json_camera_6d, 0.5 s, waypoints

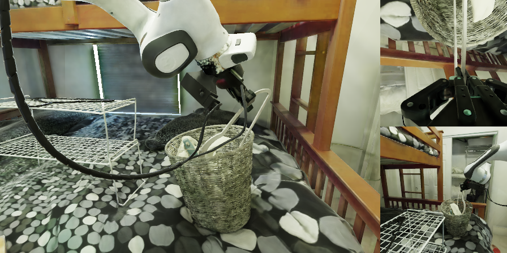R 159 -55 630, 53 56 64, -39 -50 77, 6. Camera 524, -1 -95 -30
{"arm": {"position": [0.159, -0.055, 0.630], "rotation": [-0.749, 0.661, 0.049, -0.393, -0.503, 0.770], "gripper": 0.006}}

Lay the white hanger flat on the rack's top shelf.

{"arm": {"position": [0.188, -0.248, 0.525], "rotation": [-0.647, 0.746, 0.158, -0.399, -0.508, 0.763], "gripper": 0.000}}
